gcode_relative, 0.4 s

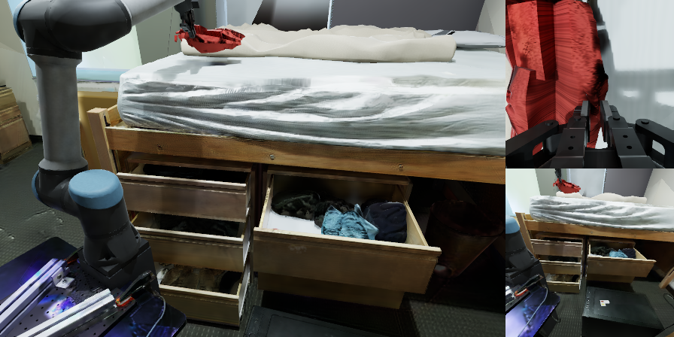R 670 231 1335, 50 19 -85, -79 -31 -53, 10. Camera -354 -686 1432, 75 46 -48, 52 -85 0

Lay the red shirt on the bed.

G91 G1 X-1.9 Y2.2 Z-6.4 A0.0 B0.0 C0.0 S0.2
